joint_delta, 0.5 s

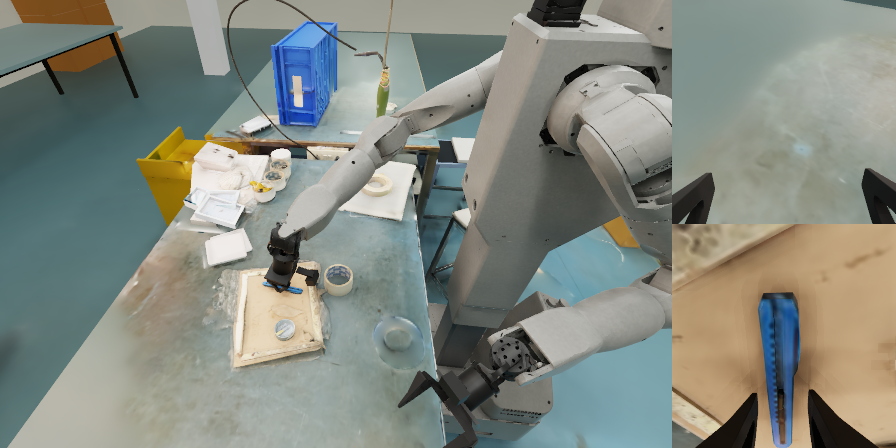R joints -59 -2 87 53 46 22 68, 642 144 23, 17 -4 -98, 16 99 -1, 31. L joints -44 -1 32 -129 25 21 -10, 284 523 151, 77 52 -38, 56 -83 0, 89. Camera 412 736 819, 8 -74 -67, -99 -11 0

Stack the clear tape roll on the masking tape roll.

R492408464705430462623501 L500500500500500500500499
